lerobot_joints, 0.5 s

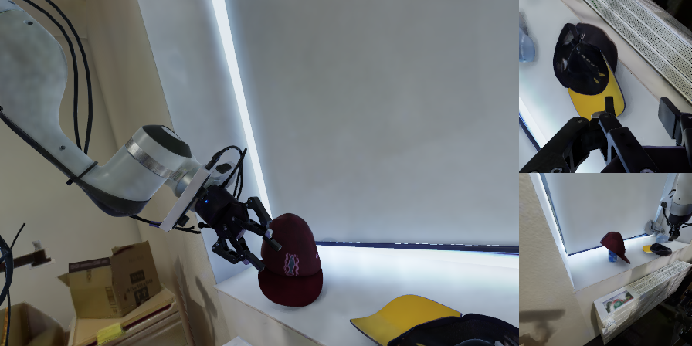R joints -16 -16 10 -155 -53 136 15, 404 -154 217, 8 -61 -79, -30 74 -61, 46. Camera 40 -469 362, 79 61 1, 59 -76 -26
{"j1.pos": -15.9, "j2.pos": -15.6, "j3.pos": 10.1, "j4.pos": -154.8, "j5.pos": -52.9, "j6.pos": 135.8, "j7.pos": 14.7, "grip.pos": 53}

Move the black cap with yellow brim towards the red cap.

{"j1.pos": -20.6, "j2.pos": 13.8, "j3.pos": 9.6, "j4.pos": -143.3, "j5.pos": -91.7, "j6.pos": 133.4, "j7.pos": 32.6, "grip.pos": 52}
